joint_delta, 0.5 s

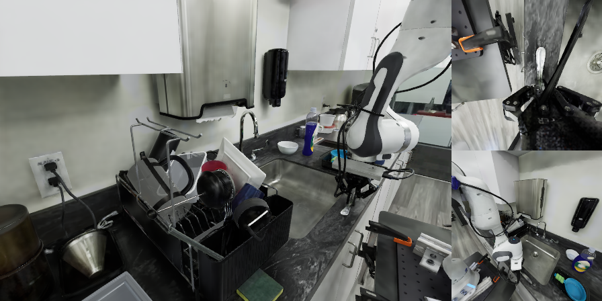R joints -38 17 -3 -160 4 176 53, 270 -241 19, -1 0 -100, 99 -16 -1, 14. Camera 257 565 464, 54 -77 -35, -82 -57 0

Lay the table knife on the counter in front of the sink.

R481513518503506512494486
